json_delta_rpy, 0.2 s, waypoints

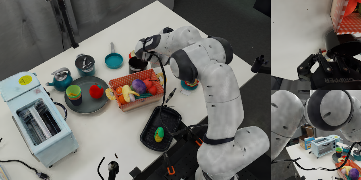R 686 -250 71, 39 1 -92, 32 94 15, 35. Camera -29 460 1233, 43 -37 -83, -66 -75 0

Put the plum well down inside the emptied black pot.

{"arm": {"position": {"x": 0.0, "y": 0.9, "z": 3.2}, "rotation": {"roll": -0.1, "pitch": 0.1, "yaw": 0.2}}}
